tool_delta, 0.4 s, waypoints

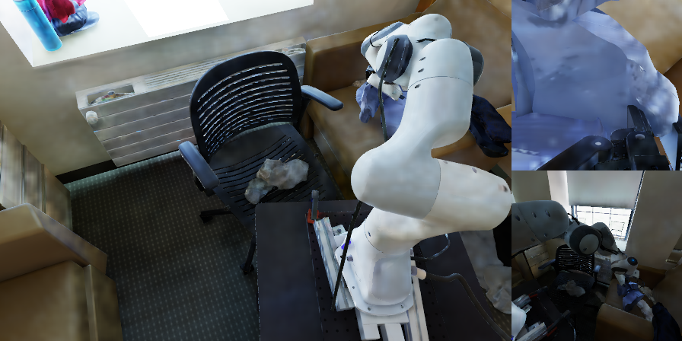R 484 974 1058, -16 89 42, -85 -34 40, 14. Camera 1147, 0 84 54, 100 0 0

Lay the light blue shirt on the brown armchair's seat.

R509486553499497498486
